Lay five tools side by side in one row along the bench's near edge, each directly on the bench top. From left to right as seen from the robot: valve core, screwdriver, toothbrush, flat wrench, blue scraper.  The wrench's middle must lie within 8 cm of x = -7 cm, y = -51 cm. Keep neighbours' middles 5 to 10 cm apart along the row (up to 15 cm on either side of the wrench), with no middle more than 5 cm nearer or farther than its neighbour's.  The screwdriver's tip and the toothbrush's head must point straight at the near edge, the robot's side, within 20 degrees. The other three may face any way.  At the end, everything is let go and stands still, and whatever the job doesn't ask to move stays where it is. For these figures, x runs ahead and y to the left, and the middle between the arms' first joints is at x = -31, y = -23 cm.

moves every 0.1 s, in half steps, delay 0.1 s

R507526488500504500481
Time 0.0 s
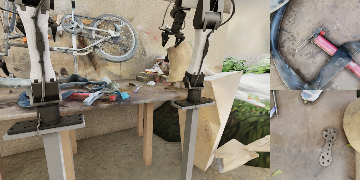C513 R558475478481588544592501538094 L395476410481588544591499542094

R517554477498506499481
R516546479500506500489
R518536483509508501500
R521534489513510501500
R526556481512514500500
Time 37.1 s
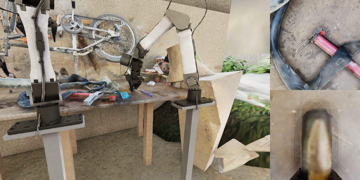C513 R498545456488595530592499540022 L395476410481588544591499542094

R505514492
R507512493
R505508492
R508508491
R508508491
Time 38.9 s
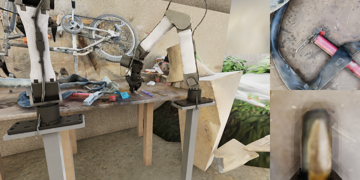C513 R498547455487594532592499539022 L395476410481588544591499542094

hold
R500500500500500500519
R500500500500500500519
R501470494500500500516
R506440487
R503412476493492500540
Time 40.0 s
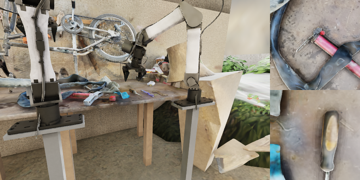C513 R497527450476594526587509548088 L395476410481588544591499542094

R483476430473464505500
R481478441478470505500
R478482453482476505500
R475486461487480506500
R475492465489482507500
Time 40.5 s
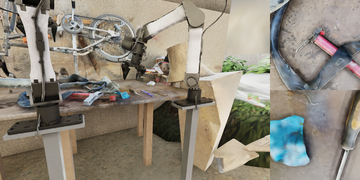C513 R495525442472595511579516559089 L395476410481588544591499542094

R475494468490484505500
R475496472490486505500
R474498474491486506500
R473500476491486506500
R473502479491486506500
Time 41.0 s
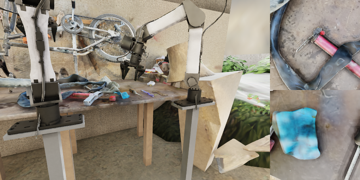C513 R493525438470595507576519562089 L395476410481588544591499542094

R475502484492488505500
R477502488494490506500
R479502489495492504500
R479502489495492504500
R480502490495492504500
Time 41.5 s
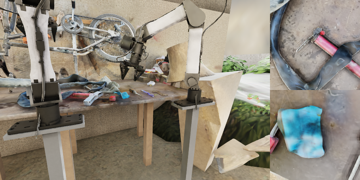C513 R492525437469595505575521563089 L395476410481588544591499542094

R481502493495492504500
R485502498496494502500
R488498500
R492494502
R496496502
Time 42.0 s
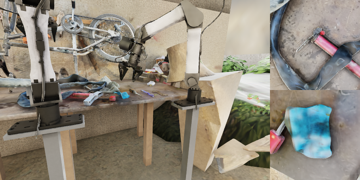C513 R490525435468595501572523566089 L395476410481588544591499542094

hold
hold
hold
R488524500501504498500
R474548496
R467568496
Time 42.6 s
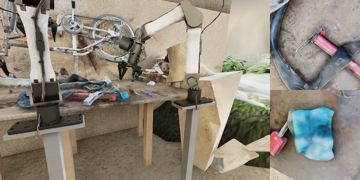C513 R489526435467594501571524566089 L395476410481588544591499542094

R473570497500508500500
R483566501500510500500
R492558502501510498500
R493550500501508498500
R500546500499508497500
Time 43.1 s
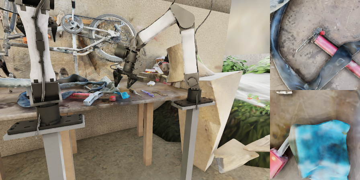C513 R482536435466594501571525566089 L395476410481588544591499542094

R504542500500508496500
R509540501500508496500
R510540499501506494500
R513540499500506493500
R513540499500506493500
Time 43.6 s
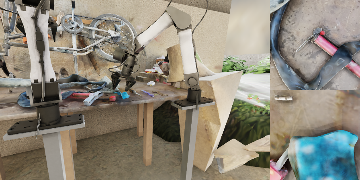C513 R479540435465594501571526566089 L395476410481588544591499542094

R515536498500506493500
R518530497500506493500
R519526496500506493500
R521524497500506493500
R522524495500506493500
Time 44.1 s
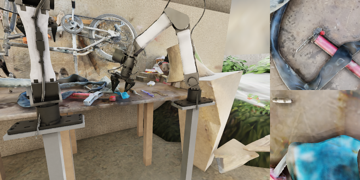C513 R478542436464593501571526566089 L395476410481588544591499542094

R522524495500506493500
R519520496500506493500
R511510502500504496500
R505504503
R502502504
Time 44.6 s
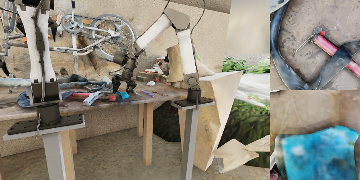C513 R481545435467594501573524564089 L395476410481588544591499542094

R503502502
hold
hold
hold
R502500501500500500460
R502502501500500500460
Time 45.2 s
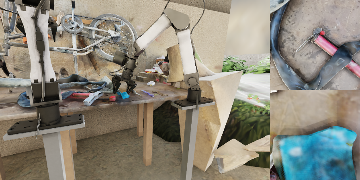C513 R481545435467594502573524564079 L395476410481588544591499542094

R502500501500500500460
R500500500500500500460
R500500500500500500460
R500500500500500500460
R503472499
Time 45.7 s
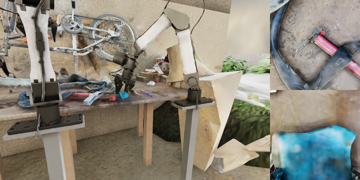C513 R481545435467595502573524564057 L395476410481588544591499542094

R504444500500504500490
R531416510500508500490
R555386521500510500490
R573392530502512504490
R584416536502512504490
R592452530500510500490
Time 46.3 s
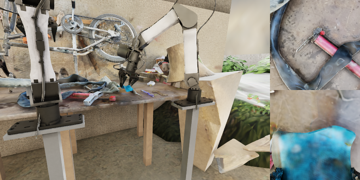C513 R488533438467594504576524560057 L395476410481588544591499542094

R603484520499506494490
R603492517497502493490
R597488518499500497490
R564482512
R562484506499496502490
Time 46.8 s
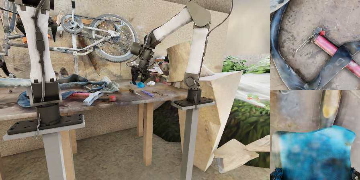C513 R506531446470595509583522552057 L395476410481588544591499542094

R567486507496496502490
R586488514496500502490
R590486514496500502490
R585486511498496503490
R585488508496496502490
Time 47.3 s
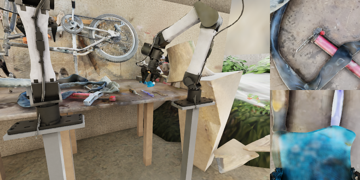C513 R521531451470595511586521546057 L395476410481588544591499542094

R557490496496492502490
R555490495496492502490
R562490499495492504490
R578490507497496505490
R583492507497496505490
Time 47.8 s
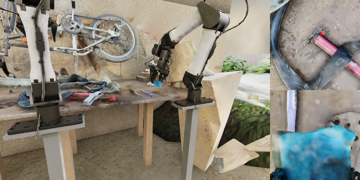C513 R536531457472595512588521542057 L395476410481588544591499542094

R579494502497492505490
R574494502497492505490
R570508501499492506490
R558520498497490508490
R545526495497488508490
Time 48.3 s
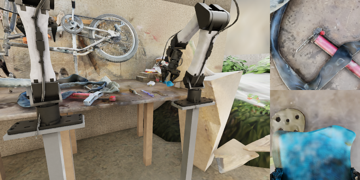C513 R554533462473595514591521535057 L395476410481588544591499542094

R530522498497488508490
R511520502502488508490
R497518505506490509490
R492518505506490509490
R490514508506494509490
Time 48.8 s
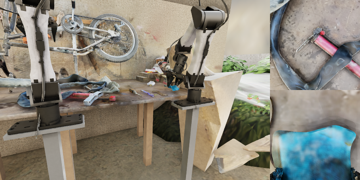C513 R561540461473596510591522535057 L395476410481588544591499542094

R491510511506494509490
R492508509506496509490
R492508509506496509490
R493508507506496509490
R490504508504496509490
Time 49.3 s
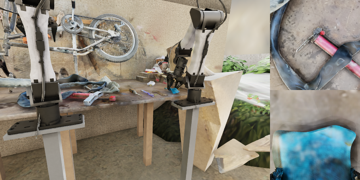C513 R562544461473596511591522535056 L395476410481588544591499542094

R490498505504496509490
R490498505505496508490
R490498505505496508490
R491498504503496507490
R491498504503496507490
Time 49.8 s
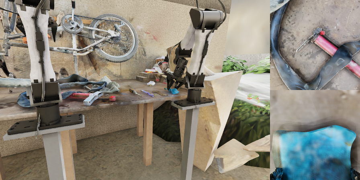C513 R562544462472595511591523535056 L395476410481588544591499542094

R491498504503496507490
R492498502503496507490
R493498500501496506490
R494498499
R497498498
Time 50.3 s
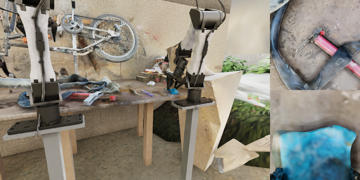C513 R561545462470595512590524537056 L395476410481588544591499542094

hold
hold
hold
hold
R503498499498502499519
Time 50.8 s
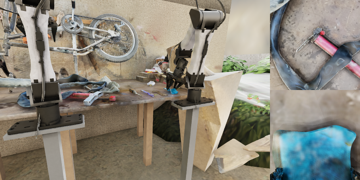C513 R561545462468594512589525538056 L395476410481588544591499542094

R501498498498502499519
R507468497498500499517
R510438495
R503400492502494497500
R490376489506486494500
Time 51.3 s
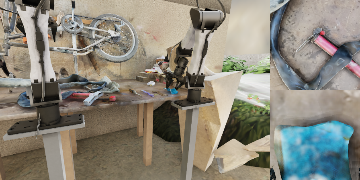C513 R561541462468594512589525537074 L395476410481588544591499542094

R464390475505472492461
R442418461501460487461
R429454455499454483479
R427470461502454482500
R456480477503472483500
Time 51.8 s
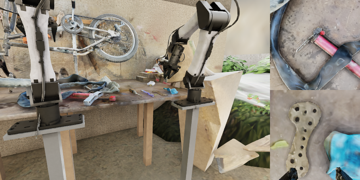C513 R550525460468594510579520558036 L395476410481588544591499542094

R454484487507474485500
R446488492508472484500
R454488497506478487500
R446486499509476489500
R440486502512474489500
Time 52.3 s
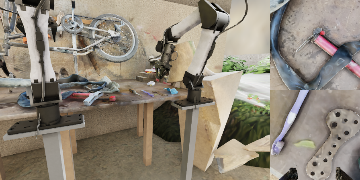C513 R539525454473596503563515577035 L395476410481588544591499542094

R446484504511478490500
R437484506513474491500
R434484508514472492500
R443486509514476492500
R434486508515472495500
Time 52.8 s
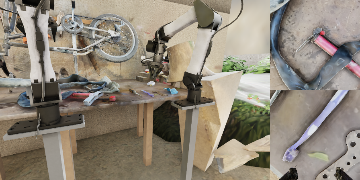C513 R527525451478598499546511588035 L395476410481588544591499542094

R426486508515466495500
R434484511517470496500
R427484506515466498500
R426486505517462496500
R435486506514468497500
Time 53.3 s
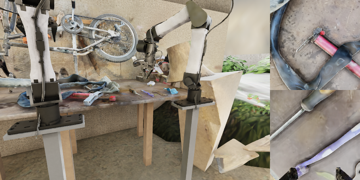C513 R515525450481598497528508596035 L395476410481588544591499542094

R431488501512464496500
R429488500512462496500
R438486501512468496500
R435490495510464495500
R434492492510460492500
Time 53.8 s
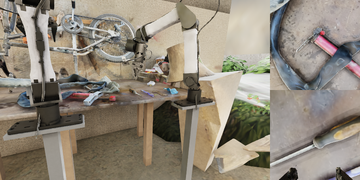C513 R501524449482598497505504600035 L395476410481588544591499542094

R445492494509466494500
R443494490507462493500
R440494486508458491500
R447492490507466493500
R444496484505462492500
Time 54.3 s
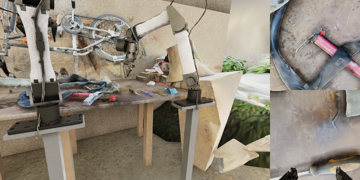C513 R487524448483598495483502598035 L395476410481588544591499542094

R445496482505458489500
R452496486505466492500
R449500480505460492500
R449502475505456489500
R455500481504464490500
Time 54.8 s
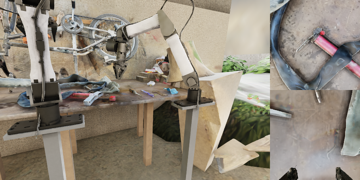C513 R474524446485599493461500592035 L395476410481588544591499542094

R454508478504462490500
R466512476501464487500
R459512479502464489500
R476524478502472489500
R496532476500480488500
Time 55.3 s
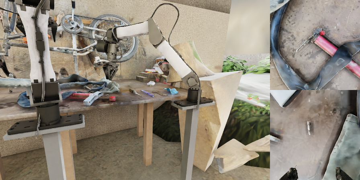C513 R461526445486599492443498582035 L395476410481588544591499542094

R504532479500486488500
R502530482501490491500
R501534484501492491500
R498534485501492491500
R495536485500494493500
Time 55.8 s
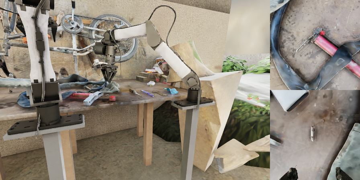C513 R461528443489599491437500578035 L395476410481588544591499542094

R494538487501494494500
R493534489500494496500
R493528489502494497500
R493522489502496497500
R496520488502496497500
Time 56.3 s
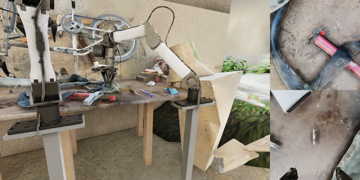C513 R461532443491599491436501577035 L395476410481588544591499542094

R496520488500496496500
R496520488500496496500
R496518488
R496514491
R498506496
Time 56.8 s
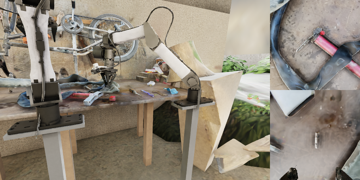C513 R460534441492599490435503576035 L395476410481588544591499542094

hold
R500498504
R500498504
R500498504
R500498504
R500498504
hold
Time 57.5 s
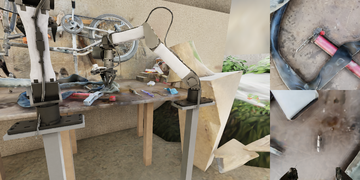C513 R460534441493599490435503576035 L395476410481588544591499542094

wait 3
R494522501502504501500
R493542500502508501500
R494556499500512500500
R498550496499512497500
R494540494500510500500
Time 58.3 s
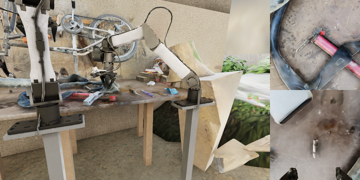C513 R459539441492599491436502577035 L395476410481588544591499542094

R494536494500508500500
R499536490498506499500
R499534490499506497500
R500532488498506496500
R503534488498504496500
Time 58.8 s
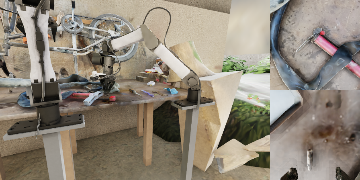C513 R458544442491599492437500578035 L395476410481588544591499542094

R506534487498504496500
R506532487498504496500
R505524489498504496500
R505518489498504496500
R507514488498504496500
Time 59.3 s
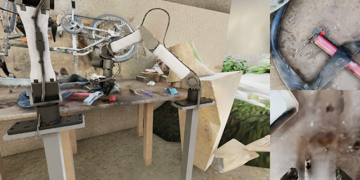C513 R457547442491599492437500578035 L395476410481588544591499542094

R507512488498506496500
R509512489498504496500
R508510491498504496500
R504504493
R504504493
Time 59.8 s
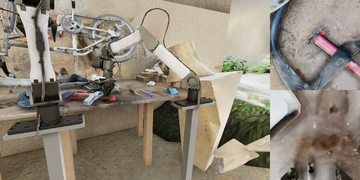C513 R458548441491599492438501578035 L395476410481588544591499542094

R504504493498502499465
R504504493498502499465
R506504494498502496487
R509504494
R509504494
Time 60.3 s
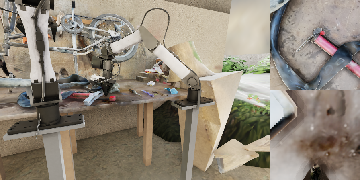C513 R457548441491599493439500579004 L395476410481588544591499542094

R506504494
R509480496
R513454499
R536424499498498496497
R556398502
R580408501499496502497
R595416499501494506497
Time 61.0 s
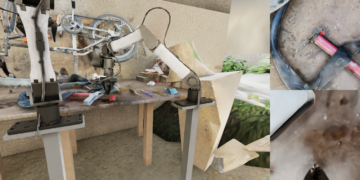C513 R462545440495599491439504579004 L395476410481588544591499542094

R593438502500492507497
R572470510503492511497
R551492513503492514497
R537500512504492517497
R523492512504492519497
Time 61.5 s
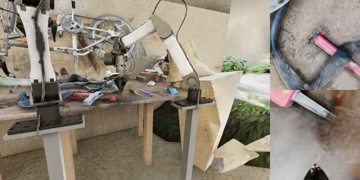C513 R482543437501599489438509578004 L395476410481588544591499542094

R502486515505494522497
R489484517505494522497
R482486517504496519497
R486486515504496517497
R489486514502496515497
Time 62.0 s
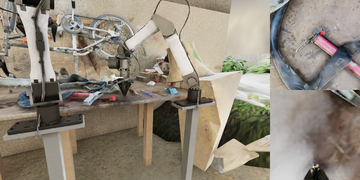C513 R485548437498600490436506577004 L395476410481588544591499542094

R491488514501496513497
R493490512501498513497
R495494511501498513497
R495494511501498510497
R495494511501498510497
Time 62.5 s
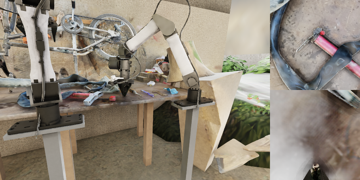C513 R485548437496600491435504576004 L395476410481588544591499542094

R495494511500498507497
R495494511500498507497
R495494511500498507497
R495494511500498507497
R495494511500498507497
R495494511500498507497
R495492511500498507514
R495490511500498507514
R497466512500498507511
R497444512500498507500
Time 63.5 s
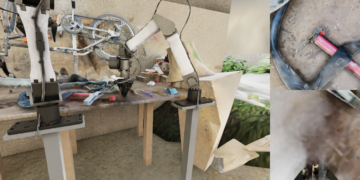C513 R485548437496599491435504576016 L395476410481588544591499542094

R499406513500498507500
R498368511500498507500
R499342509502498508500
R508334505501498506500
R522378499
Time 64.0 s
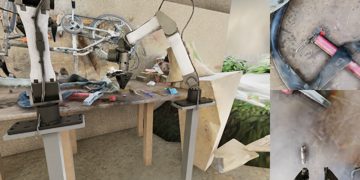C513 R482535440492599492435501576016 L395476410481588544591499542094

R531424496
R534458495496498495500
R525464497
R519464500
R514464500
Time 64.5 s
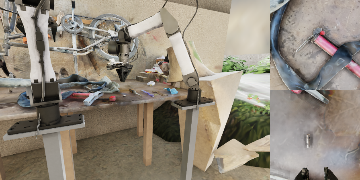C513 R483527440493599491435502576016 L395476410481588544591499542094

R509466501
R503470499
R497482501
R497494498
hold
